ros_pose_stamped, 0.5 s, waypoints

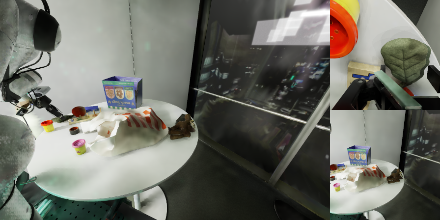R 543 -398 27, -14 -41 -90, 96 -27 -2, 64. Camera -321 -34 426, 34 -83 -43, -92 -39 4
pose: {position: {x: 0.5435, y: -0.3979, z: 0.0269}, orientation: {x: 0.776, y: 0.589, z: -0.184, w: 0.127}}
gripper: {position: 0.0638}

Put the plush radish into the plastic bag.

pose: {position: {x: 0.5482, y: -0.4005, z: 0.0195}, orientation: {x: 0.772, y: 0.597, z: -0.173, w: 0.130}}
